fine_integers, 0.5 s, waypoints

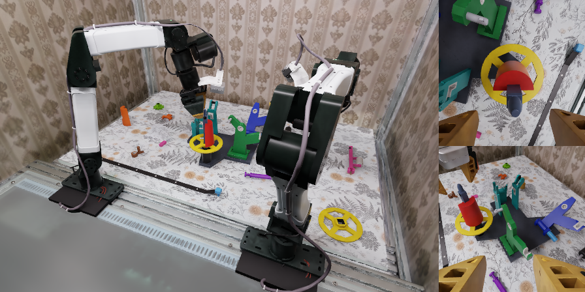R 270 -205 276, 42 79 -45, 89 -46 1, 39. L 253 31 217, 8 -27 -96, -94 -34 2, 60. Camera -405 -304 598, 76 31 -58, 38 -92 0
27030,-20503,27585,-19589,-11907,-12185,3902,25321,3137,21691,24171,-16877,3250,6047

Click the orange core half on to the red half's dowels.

27020,-20502,27567,-19592,-11900,-12173,3966,25701,6183,24004,24398,-16675,3373,6102
